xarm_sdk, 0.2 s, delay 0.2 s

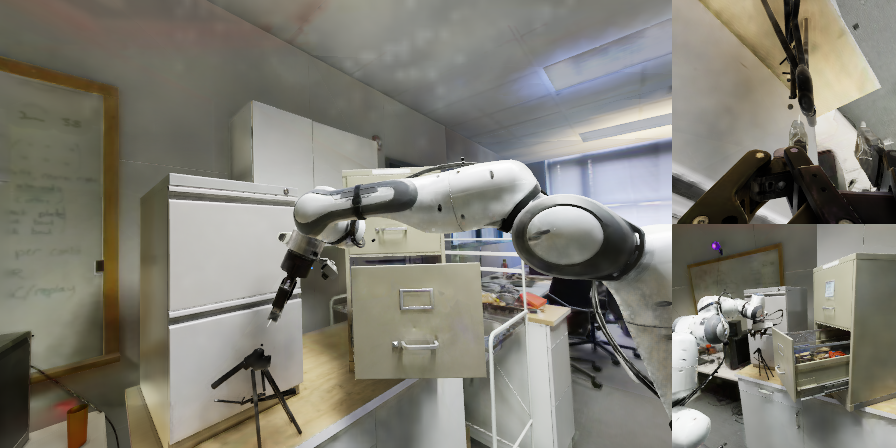R 684 248 489, 25 36 -90, -83 56 -1, 37. Camera 38 527 682, 80 -60 5, -59 -80 -4
arm.set_servo_cartesian([684.4, 247.7, 489.5, -179.4, 25.9, -124.1])
arm.set_gripper_position(378)

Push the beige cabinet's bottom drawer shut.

arm.set_servo_cartesian([597.8, 238.0, 526.3, -180.2, 25.0, -151.1])
arm.set_gripper_position(172)
